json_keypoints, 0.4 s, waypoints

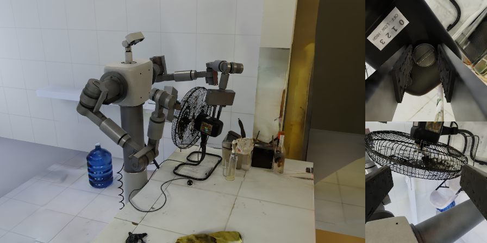R 354 -151 463, 0 86 -50, 0 -50 -86, 70. L 495 140 346, -18 4 -98, 77 63 -12, 24. Camera 941 -1678 998, -32 88 -34, 94 34 0
{"right": {"points": [353.4, -254.3, 523.1, 353.8, -127.8, 501.9, 353.3, -173.3, 423.7]}, "left": {"points": [516.7, 135.8, 464.3, 511.7, 154.4, 343.8, 477.7, 126.5, 349.0]}}

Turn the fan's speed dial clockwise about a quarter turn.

{"right": {"points": [353.4, -254.4, 523.1, 353.9, -128.0, 501.7, 353.3, -173.3, 423.9]}, "left": {"points": [516.8, 136.1, 464.3, 510.7, 152.4, 343.9, 478.7, 128.7, 349.0]}}
